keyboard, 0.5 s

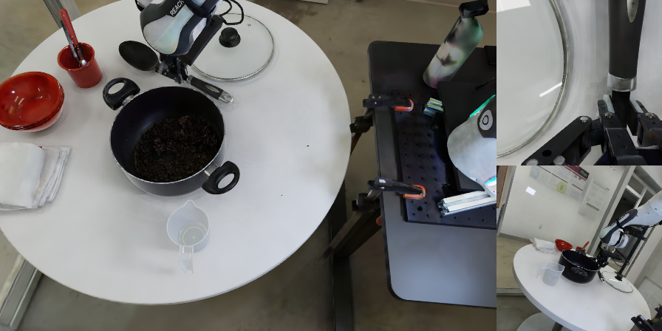R -170 746 632, 3 100 0, -48 1 -87, 16. Camera 775, 0 89 45, 100 0 0

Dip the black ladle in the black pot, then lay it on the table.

> x16
